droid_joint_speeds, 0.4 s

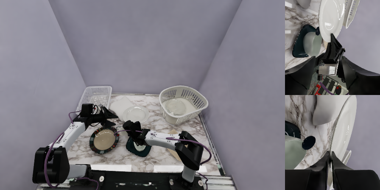R joints 60 102 66 -5 34 -64, 325 21 152, 79 26 -56, 54 16 83, 6. L joints 1 76 51 -18 51 -57, 308 168 212, 47 -76 -45, 30 -34 89, 64. Camera -127 -23 902, 71 1 -71, 3 -100 2

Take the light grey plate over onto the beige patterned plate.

[0.01, 0.01, 0.00, 0.00, 0.00, 0.00, 1.00, -0.04, 0.05, 0.06, -0.01, -0.01, -0.01, 0.28]
